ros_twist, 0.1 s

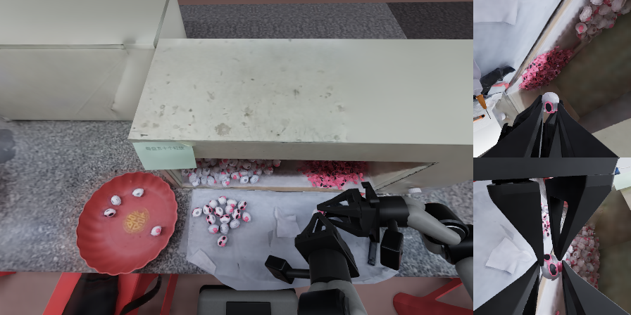R 444 -134 119, 3 92 -38, 65 27 71, 24. L 427 -120 127, 79 -23 -58, 58 58 57, 15. Camera 371 44 538, 43 2 -90, 2 -100 -1

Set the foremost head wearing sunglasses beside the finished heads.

right_twist: {linear: {x: 0.000, y: 0.000, z: 0.000}, angular: {x: 0.00, y: 0.00, z: 0.00}}
right_gripper: {position: 0.019}
left_twist: {linear: {x: 0.000, y: 0.000, z: 0.000}, angular: {x: 0.00, y: 0.00, z: 0.00}}
left_gripper: {position: 0.022}
